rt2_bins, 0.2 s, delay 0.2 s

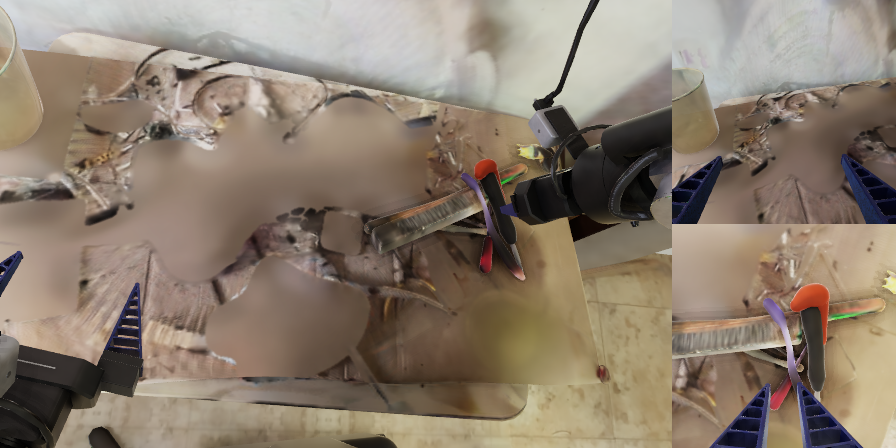R 355 -217 110, 26 8 -96, 29 -96 0, 24. L 241 314 203, 92 -27 -28, -29 -96 -2, 103. Camera 137 198 694, 30 -25 -92, -7 -97 24

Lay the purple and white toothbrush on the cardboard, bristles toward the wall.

0 130 127 124 128 127 136 205 128 128 128 128 128 128 0
